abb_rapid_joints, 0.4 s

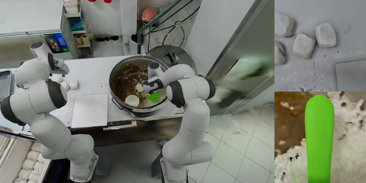R joints 4 28 10 -123 -21 148 77, 543 -172 341, 1 -11 -99, -1 -99 11, 42. L joints 9 4 16 -125 -2 129 72, 493 534 532, 0 0 -100, -1 -100 0, 78. Camera -165 -37 1478, 50 0 -86, 4 -100 2
T_ROB_R: MoveAbsJ [4.0,28.0,10.1,-123.2,-21.2,148.3,76.6], vmax, fine, tool0;
T_ROB_R: g_MoveTo 42.4;
T_ROB_L: MoveAbsJ [9.2,4.4,16.0,-124.7,-1.7,128.7,71.8], vmax, fine, tool0;
T_ROB_L: g_MoveTo 78.0;

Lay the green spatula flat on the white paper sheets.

T_ROB_R: MoveAbsJ [4.4,29.6,9.5,-122.9,-21.9,149.6,77.2], vmax, fine, tool0;
T_ROB_R: g_MoveTo 42.2;
